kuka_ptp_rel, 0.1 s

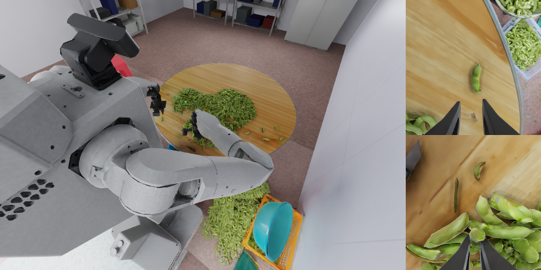R joints -52 -33 86 97 30 -25 75, 467 -19 22, 1 1 -100, 75 66 1, 11. L joints 49 66 -78 -105 -29 -12 69, 472 313 69, 0 0 -100, -57 82 0, 23. Camera -49 -379 906, 50 32 -80, 54 -84 0

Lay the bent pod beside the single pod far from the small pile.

R: PTP_REL {A1 -0.14, A2 -0.07, A3 -0.14, A4 0.26, A5 0.03, A6 -0.07, A7 0.29}
R: GRIP(10.2)
L: GRIP(23.6)
